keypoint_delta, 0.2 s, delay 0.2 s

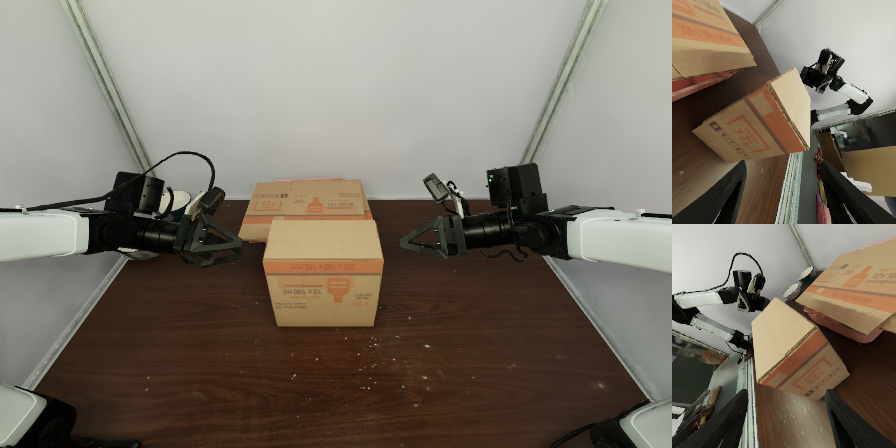R 132 373 404, -94 32 14, 32 61 72, 74. L -183 387 401, 97 25 4, 24 -84 -48, 74. Camera 582, 0 64 77, 100 0 0

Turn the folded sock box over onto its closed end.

R511533506503433502475478477 L499569510491437511525465483
